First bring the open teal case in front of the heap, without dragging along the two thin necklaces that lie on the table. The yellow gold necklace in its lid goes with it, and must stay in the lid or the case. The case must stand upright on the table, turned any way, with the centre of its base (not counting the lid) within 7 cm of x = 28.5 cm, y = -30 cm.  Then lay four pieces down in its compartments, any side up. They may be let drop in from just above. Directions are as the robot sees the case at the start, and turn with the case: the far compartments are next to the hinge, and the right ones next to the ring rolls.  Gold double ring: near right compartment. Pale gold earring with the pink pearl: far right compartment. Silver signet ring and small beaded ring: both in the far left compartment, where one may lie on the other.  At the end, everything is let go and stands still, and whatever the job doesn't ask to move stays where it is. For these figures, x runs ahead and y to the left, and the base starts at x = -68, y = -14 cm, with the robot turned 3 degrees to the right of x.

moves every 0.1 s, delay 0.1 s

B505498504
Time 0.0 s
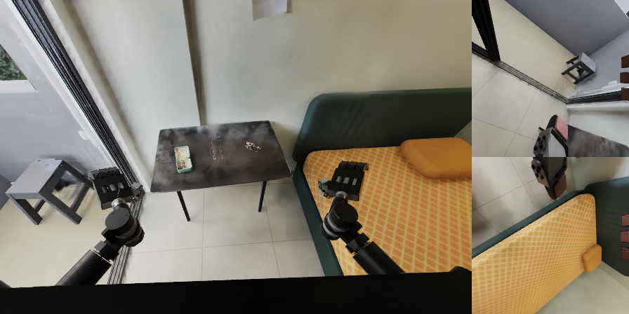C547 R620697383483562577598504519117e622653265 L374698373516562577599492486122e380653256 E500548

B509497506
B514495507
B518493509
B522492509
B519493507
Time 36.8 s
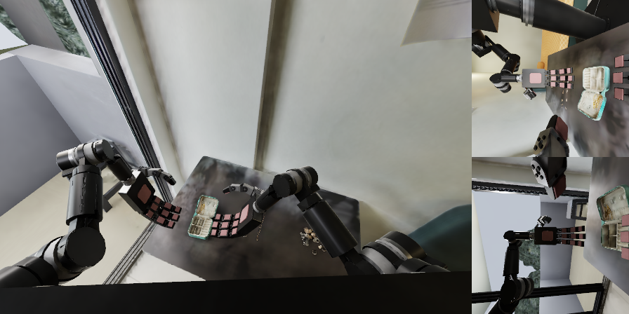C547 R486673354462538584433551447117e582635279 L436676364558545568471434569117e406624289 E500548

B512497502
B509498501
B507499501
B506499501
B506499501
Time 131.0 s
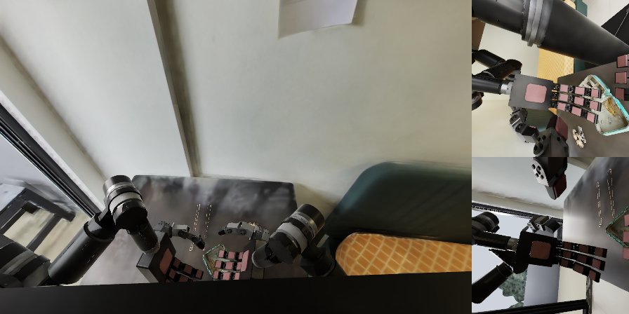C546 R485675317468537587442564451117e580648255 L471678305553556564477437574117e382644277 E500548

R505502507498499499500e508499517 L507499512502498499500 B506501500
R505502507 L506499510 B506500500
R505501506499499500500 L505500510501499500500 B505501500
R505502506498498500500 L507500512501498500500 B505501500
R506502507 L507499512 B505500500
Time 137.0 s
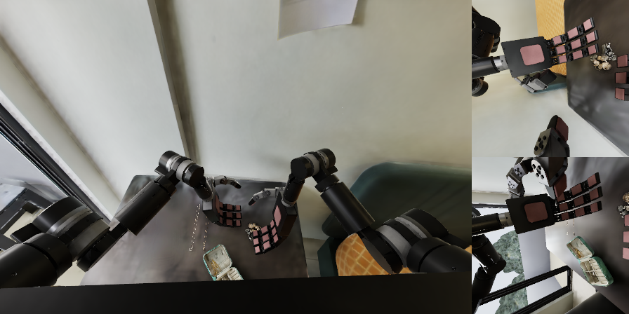C546 R514686350454562563468554423117e596634297 L504684370537532587454425547117e414625296 E500548

B505500500
R501500501499499500500 L501501502 B505500500
L501500502 B505500500
R501500501 L501500502 B505500500
R502501501 L501501503 B505500500
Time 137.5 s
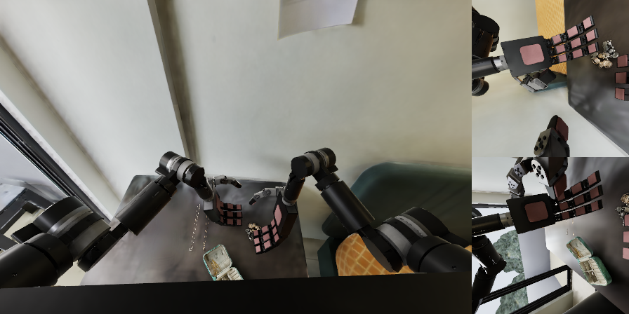C546 R515686350454563562468554422117e596633298 L504685371537532588453425547117e415625296 E500548

R502501501 L501501503 B505500500
R501500501 L501500502 B505500500
R501500501 L501500502 B505500500
R502501501499499499500 L501500502e498497504 B505500500
R501501501 L501500502e497498504 B505500500
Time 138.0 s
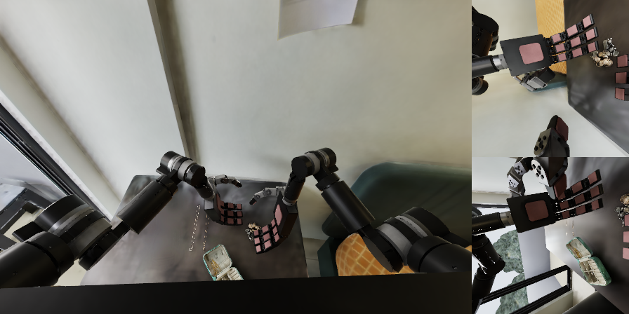C546 R515687351454563562468554422117e596633298 L505685372537532587453425547117e416624296 E500548

Re496500498 B505500500
Re496501497 B505500500
B505500500
B505500500
B505500500
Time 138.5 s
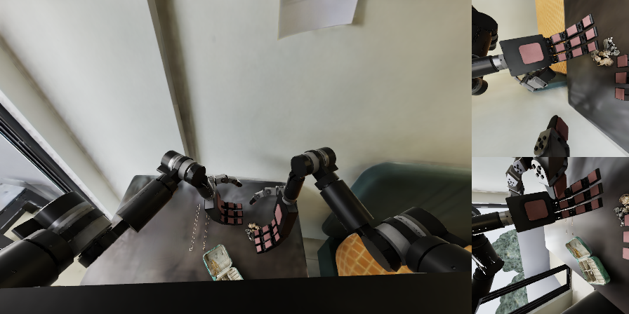C546 R515687351454564562469554421117e595633298 L505685372537532588453425547117e415623297 E500548

B505500500
B505500500
B505500500
B505500500
L501501499501499500500 B505500500
L501501497 B505501500
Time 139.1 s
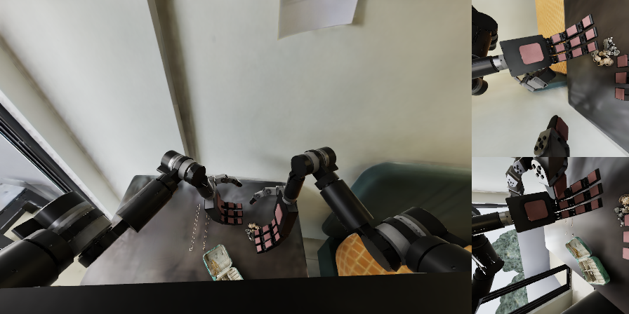C546 R515687351454564562469554421117e595633298 L505685373536531588453425546117e415623297 E500548

L503501494502500500500 B505500500
L504501493 B505500500
L503502494501499500500 B505500500
L502502495 B505500500
L503501494502500501500 B505500500
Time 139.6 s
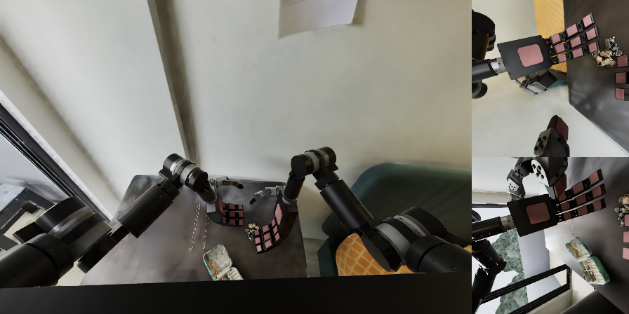C546 R515687351454564562469554421117e595633298 L506686370535529589452424544117e415625295 E500548

L503501495 B505500500
L503501495501500500500 B505500500
L502501496 B505500500
L502502497501499500500 B505500500
L502502497 B505500500
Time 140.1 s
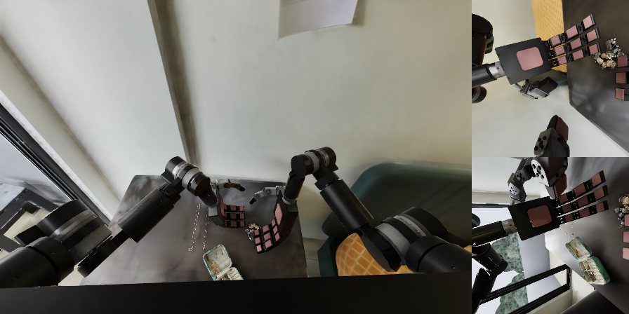C546 R515687351454564562469554421117e595633298 L508686368534527590453422541117e415627293 E500548

L502501496 B505500500
L501501497 B505500500
L501502497501500500500 B505500500
L502502497 B505500500
L502501497e497499503 B505500500
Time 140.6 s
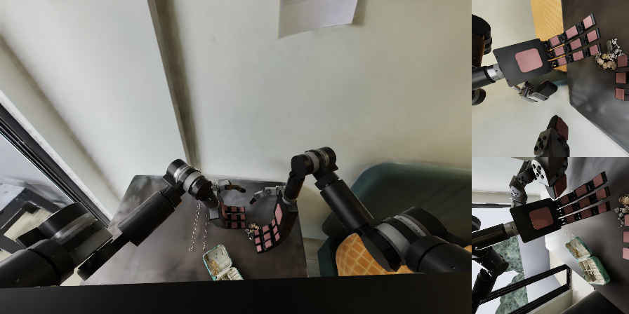C546 R515687351454564562469554421117e595633298 L509687366534526591452422540117e415628292 E500548

L501501498e497499504 B505500500
L500501500 B505500500
L501502499501499500500 B505500500
L500502499 B505500500
L501503498 B505500500
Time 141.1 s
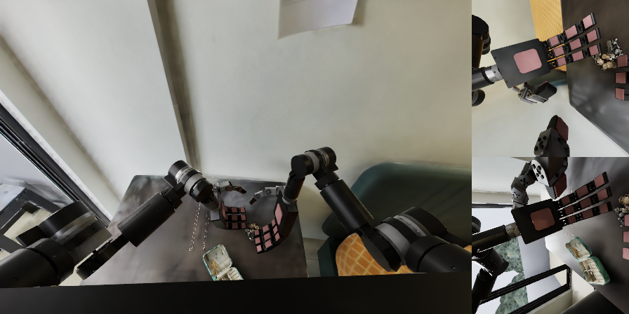C546 R515687351454564562469554421117e595633298 L509687366533525591452421539117e415628292 E500548

L501502498 B505500500
L501502499 B505500500
L500502500 B505500500
L500502500 B505500500
L500503499 B505500500
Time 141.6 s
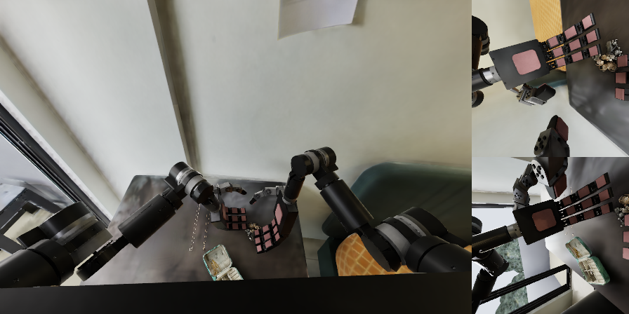C546 R515687351454564562469554421117e595633298 L509688365533525591452421539117e415629292 E500548

L500502499 B505500500
B505500500
B505500500
B505500500
L500501500 B505500500
L500502500 B505500500
B505500500
L500502500 B505500500
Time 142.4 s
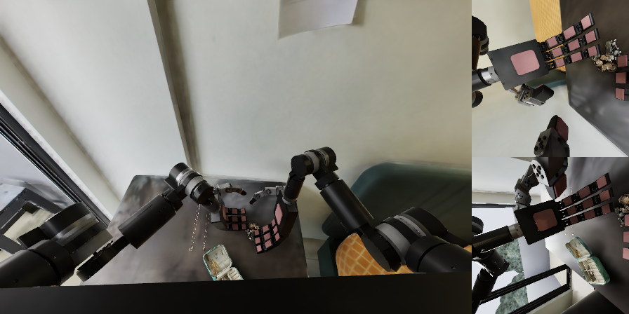C546 R515687351454564562469554421117e595633298 L509689365533525591452421539117e415629292 E500548

L500502500 B505500500
L500502500 B505500500
L500502500 B505500500
L500502500 B505500500
L500502500 B505500500
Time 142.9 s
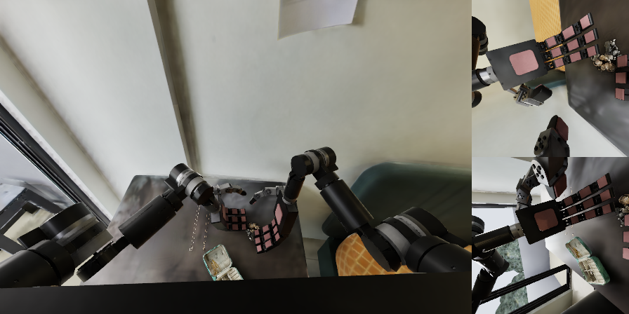C546 R515687351454564562469554421117e595633298 L509690365533525591452421539117e415629291 E500548

L500503500 B505500500
L500500500 B505500500
L500500500 B505500500
B505500500
B505500500
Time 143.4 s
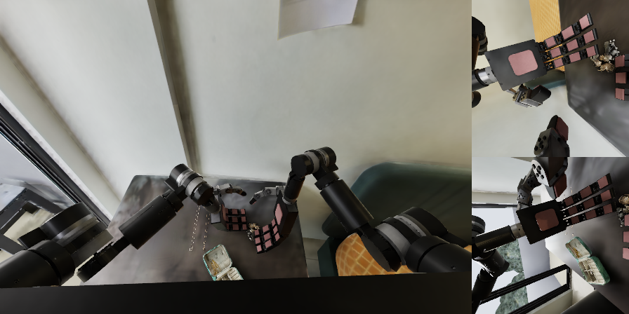C546 R515687351454564562469554421117e595633298 L509691365533525591452421539117e415629291 E500548

B505500500
B505500500
B505500500
L500501500 B505500500
R498500500 L497501500 B505500500
R497500499 L495501501 B505500500
R495500498 L494501501 B505500500
R495500498 L494501500 B505500500
R494500498 L493501499 B505500500
R492500498 L492500497 B505500500
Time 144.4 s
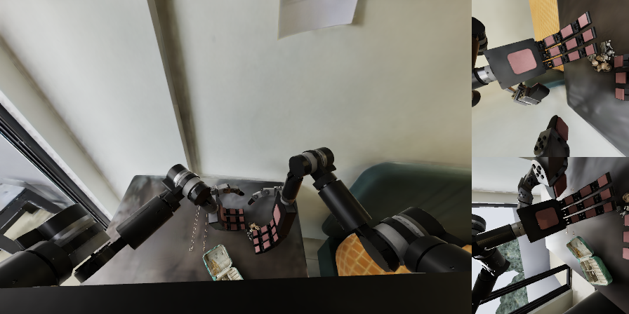C546 R513687350454564562469554421117e593633298 L507691366533525591452421539117e413630291 E500548

R491500498 L491500495 B505500500
R491500498 L491501495 B505500500
R492500497 L492501495 B505500500
R492500497 L492501494 B505500500
R491500498 L491501494 B505500500
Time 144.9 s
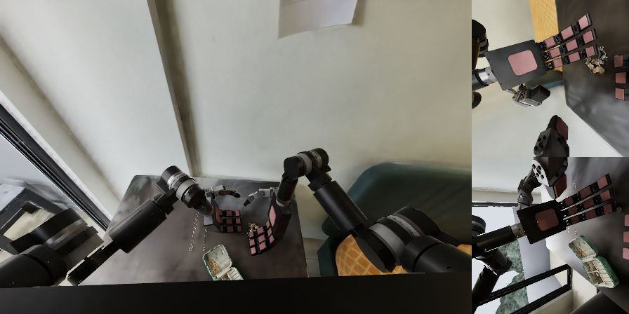C546 R509687349454564562469554421117e590632297 L503691363533525591452421539117e408633290 E500548

R491500498 L491501495 B505500500
R493499498 L493499496 B505500500
R494500498 L495498497 B505500500
R495500499 L498497499 B505500500
R497500499 L499497500 B505500500
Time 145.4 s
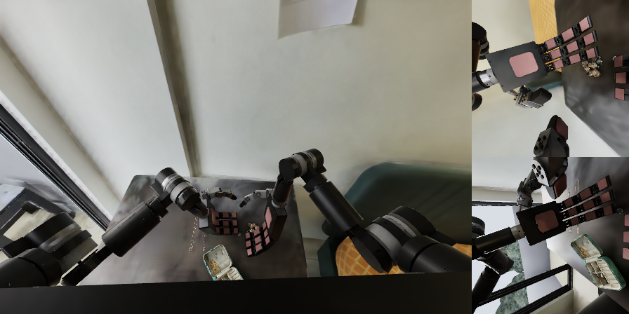C546 R505687347454564561469553421117e588632297 L499690361533525591452421539117e404635289 E500548

R498500499 L498496503 B505500500
R498500499 L497495505499501500500 B505500500
L498496504 B505500500
L498497505499500500500 B505500500
L497498505498501500500 B505500500
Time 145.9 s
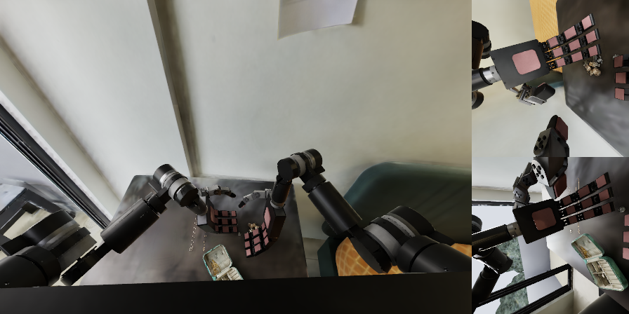C546 R504687347454564561469553421117e587632297 L498688362534526590453422540117e404634290 E500548

R500500500501501500500 L497497505 B505500500
L497497505 B505500500
R499500500 L498498504499500500500 B505500500
L498499504 B505500500
L498499504499501500500 B505500500
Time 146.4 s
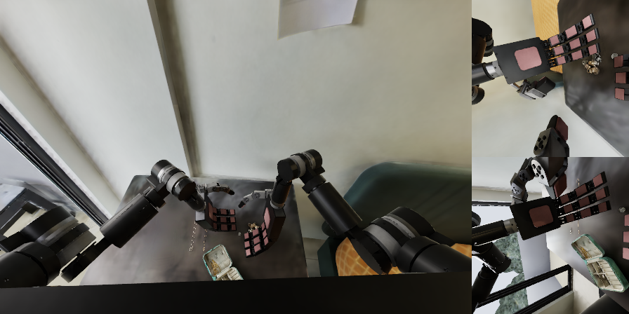C546 R504687347454563562469554422117e587632297 L497687364535528589453423543117e403632292 E500548

L498499503 B505500500
L498498503 B505500500
L499499502499500499500 B505500500
L499499502 B505500500
L499499503 B505500500
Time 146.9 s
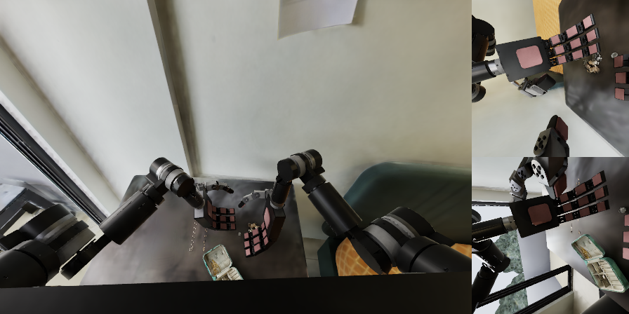C546 R504686347454563562469554422117e587632296 L496686365536529589453424544117e403631293 E500548

L499499503 B505500500
L499499502499500500500 B505500500
L499499502 B505500500
L499499502 B505500500
R500500499 L499499502500501500500 B505500500
